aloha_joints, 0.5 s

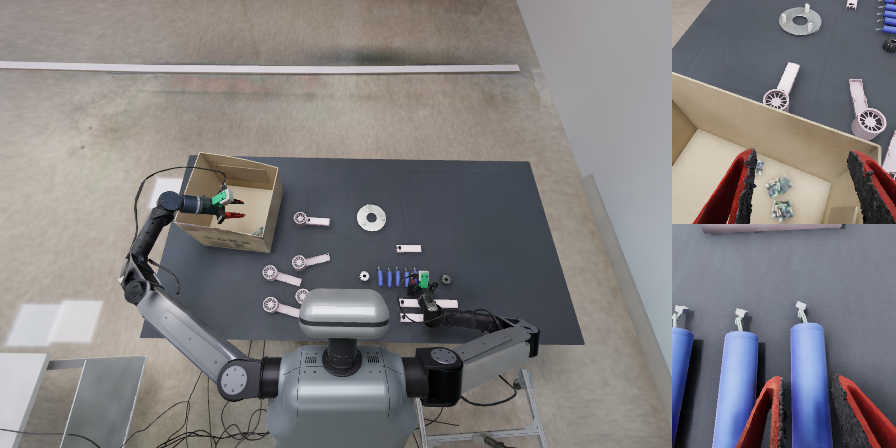R joints -15 112 -43 -103 -71 97, 325 -339 18, 71 -2 -71, -4 -100 -1, 27. L joints -43 123 -109 -49 68 72, 530 358 302, 19 -77 -61, -97 -24 0, 47. Camera 73 28 1246, 39 -2 -92, -1 -100 2
[-0.748, 2.141, -1.898, -0.850, 1.186, 1.260, 0.48, -0.256, 1.949, -0.755, -1.804, -1.240, 1.700, 0.28]

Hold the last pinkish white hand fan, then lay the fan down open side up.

[-0.744, 2.046, -1.441, -0.556, 0.787, 0.742, 0.84, -0.152, 1.819, -0.592, -1.714, -1.174, 1.592, 0.30]
